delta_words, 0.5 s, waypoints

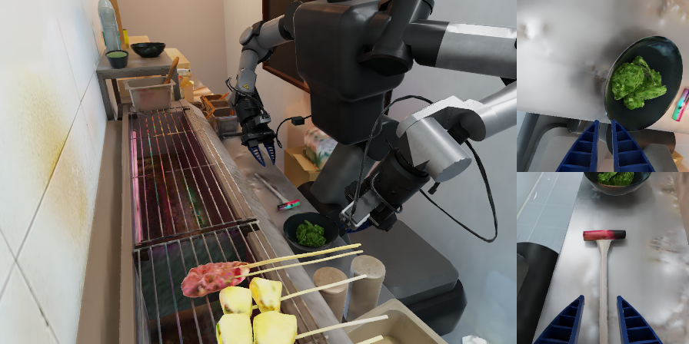R 28 493 974, 34 61 -72, -91 0 -42, 30. L 206 475 603, -34 89 30, -66 -46 59, 12. Camera 583, 0 48 88, 100 1 0

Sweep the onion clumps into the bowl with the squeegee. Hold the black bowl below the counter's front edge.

done
